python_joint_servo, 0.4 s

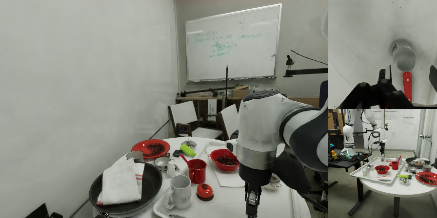R joints 28 14 -7 -148 5 162 14, 412 151 115, 0 0 -100, -6 100 0, 48. Camera 390 579 527, 56 -79 -24, -83 -56 -7
arm.servo_j([0.495, 0.241, -0.128, -2.590, 0.089, 2.829, 0.238])
arm.gripper.move(0.048)

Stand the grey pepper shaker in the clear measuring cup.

arm.servo_j([0.464, 0.357, -0.092, -2.564, 0.129, 2.921, 0.203])
